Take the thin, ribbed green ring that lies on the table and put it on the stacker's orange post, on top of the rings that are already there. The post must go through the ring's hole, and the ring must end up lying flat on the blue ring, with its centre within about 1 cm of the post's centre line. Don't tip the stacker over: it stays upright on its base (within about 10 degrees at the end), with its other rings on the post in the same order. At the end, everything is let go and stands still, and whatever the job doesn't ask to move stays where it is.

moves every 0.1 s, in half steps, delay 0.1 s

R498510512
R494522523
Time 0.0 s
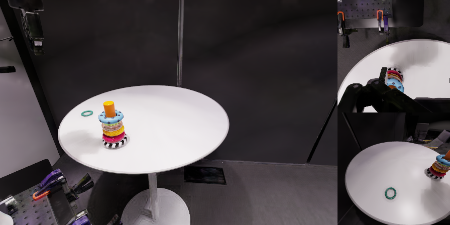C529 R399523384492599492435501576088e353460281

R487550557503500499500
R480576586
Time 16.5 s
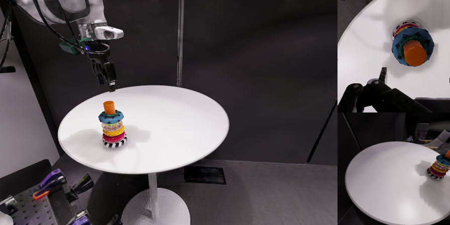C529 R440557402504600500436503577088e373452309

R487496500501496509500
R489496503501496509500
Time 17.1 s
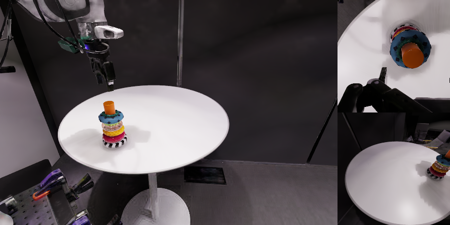C529 R439557402501600500435500576088e373452308

hold
hold
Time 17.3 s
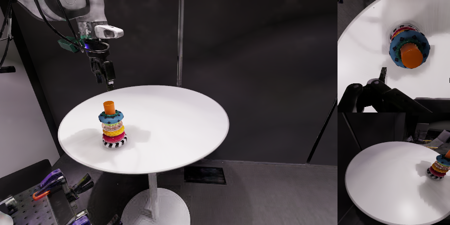C529 R438556402500600500435500576088e373452308

hold
hold
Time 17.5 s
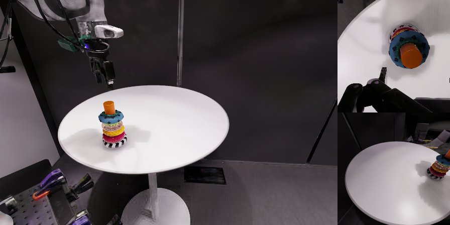C529 R438556402500600500435500576088e373452308

hold
hold
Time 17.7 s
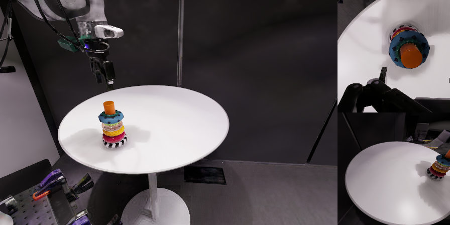C529 R438556402500600500435500576088e373452308

hold
hold
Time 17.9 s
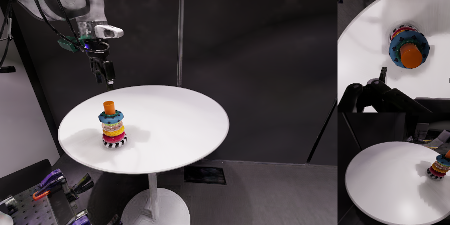C529 R438556402500600500435500576088e373452308

hold
hold
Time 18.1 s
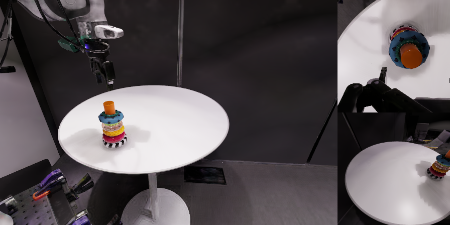C529 R438557402500600500435500576088e373452308

hold
hold
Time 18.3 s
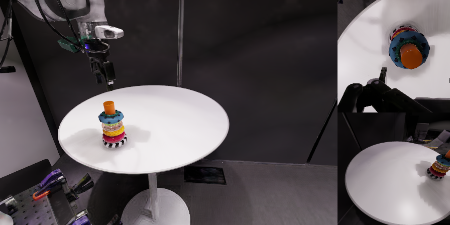C529 R438557402500600500435500576088e373452309

hold
hold
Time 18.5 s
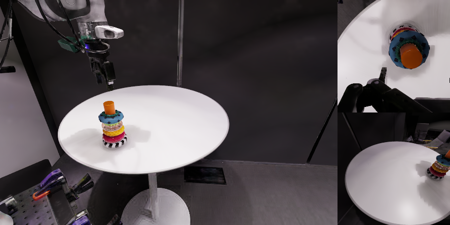C529 R438557402500600500435500576088e373452309

done
